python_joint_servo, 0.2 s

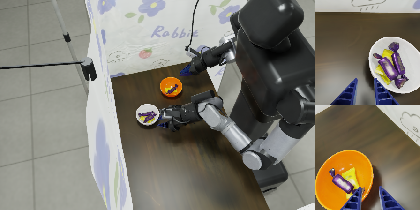R joints 53 -16 5 -138 6 26 -46, 214 -329 92, 78 -20 -59, -40 -88 -23, 25. L joints -25 11 -52 -104 -17 66 28, 405 -73 99, 74 -29 -60, -20 -95 23, 24. Camera 574 544 1282, -13 -51 -85, -97 26 0
right.servo_j([0.927, -0.286, 0.095, -2.411, 0.110, 0.452, -0.811])
right.gripper.move(0.025)
left.servo_j([-0.442, 0.187, -0.907, -1.817, -0.291, 1.151, 0.481])
left.gripper.move(0.024)

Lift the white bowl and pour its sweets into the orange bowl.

right.servo_j([0.935, -0.297, 0.100, -2.413, 0.123, 0.456, -0.791])
right.gripper.move(0.024)
left.servo_j([-0.482, 0.201, -0.944, -1.800, -0.283, 1.159, 0.422])
